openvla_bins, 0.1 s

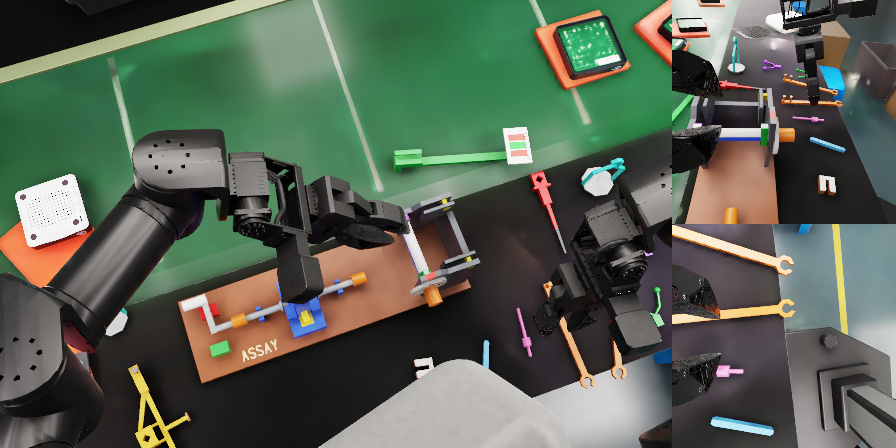R 346 163 1104, -3 57 82, -98 16 -15, 35. L 84 13 993, 74 22 64, -66 43 62, 27. Camera 1142, 0 -29 -96

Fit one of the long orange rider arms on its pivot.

133 121 129 133 133 119 98 128 128 128 128 128 128 74
